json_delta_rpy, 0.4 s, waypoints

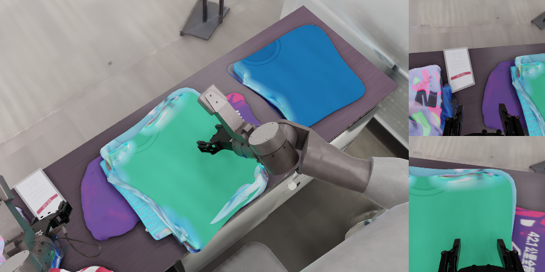R 439 -201 84, 64 9 -76, 13 -99 -1, 56. L 466 194 171, 62 -18 -76, -12 -98 14, 56. Camera 125 59 943, 34 -26 -90, -61 -79 0

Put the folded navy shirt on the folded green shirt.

{"right": {"position": {"x": 20.9, "y": -161.1, "z": -19.4}, "rotation": {"roll": -0.5, "pitch": 0.0, "yaw": -2.4}}, "left": {"position": {"x": -0.2, "y": 0.0, "z": -0.1}, "grip": 0.79}}
